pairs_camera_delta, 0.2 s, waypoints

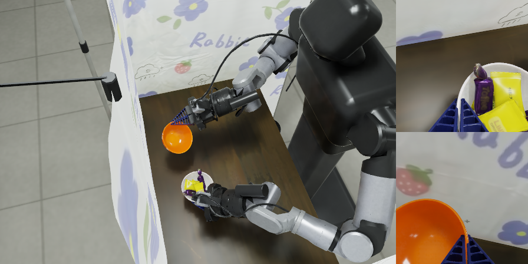R -91 -33 1286, -92 37 11, -34 -91 23, 4. L -13 238 1230, -76 9 65, 13 -95 28, 5. Camera 1282, 0 -53 -85

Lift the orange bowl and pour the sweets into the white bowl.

R: position x=+5 y=+13 z=+31 rotation rx=-5.6 ry=+7.2 rz=-2.7 grip=-4 | L: position x=+5 y=+10 z=+6 rotation rx=-0.5 ry=-1.9 rz=-3.0 grip=-5
